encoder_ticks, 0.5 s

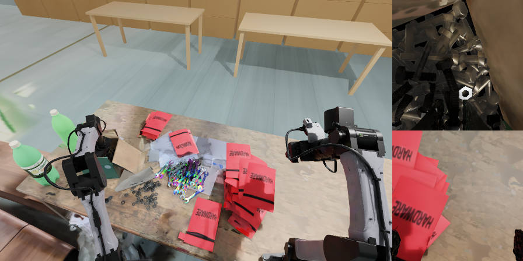R joints -13 76 99 -84 -7 -12, 274 -347 323, 50 2 -87, 1 -100 -1, 94. L joints 18 138 126 -62 -4 -51, 505 490 79, 24 15 -96, 92 -36 17, 19. Camera -123 46 867, 70 -3 -71, -5 -100 0
1903,2913,3175,1092,1966,1915,94,2255,3618,3485,1341,2007,1465,19

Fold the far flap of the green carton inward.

1903,2913,3175,1092,1966,1915,94,2255,3610,3485,1346,1972,1453,20
